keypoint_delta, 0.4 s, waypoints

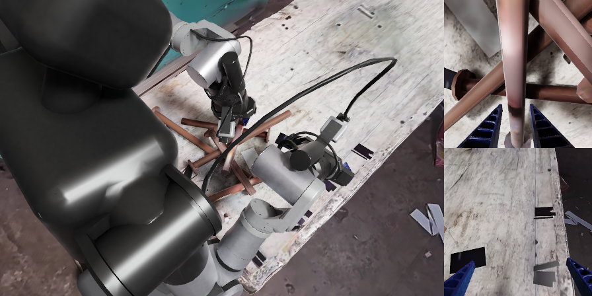R 257 680 385, 53 59 61, 75 0 -66, 103. L 42 758 527, 21 98 1, -96 21 21, 33. Camera 824, -1 86 50, 100 1 0

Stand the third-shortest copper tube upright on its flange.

L503518500532493494468507508
